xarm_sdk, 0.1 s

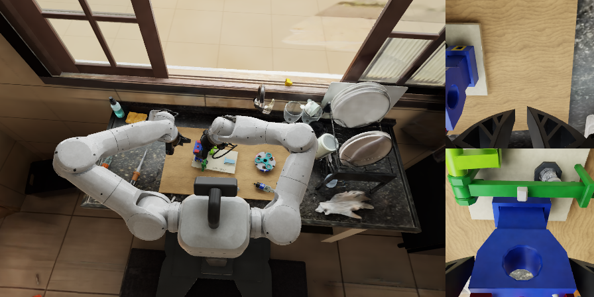R 396 116 117, 6 50 -86, -99 12 0, 78. L 395 207 160, 28 -5 -96, 11 99 -2, 20. Camera -178 -25 1209, 47 2 -88, 6 -100 1
right.set_servo_cartesian([396.3, 115.6, 117.5, 180.0, 30.4, -96.7])
right.set_gripper_position(734)
left.set_servo_cartesian([395.0, 206.8, 160.5, -179.1, 16.4, 174.0])
left.set_gripper_position(193)

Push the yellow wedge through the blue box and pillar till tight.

right.set_servo_cartesian([396.4, 115.9, 120.1, 180.0, 30.6, -96.8])
right.set_gripper_position(735)
left.set_servo_cartesian([394.9, 206.7, 160.4, -179.0, 16.4, 174.0])
left.set_gripper_position(186)
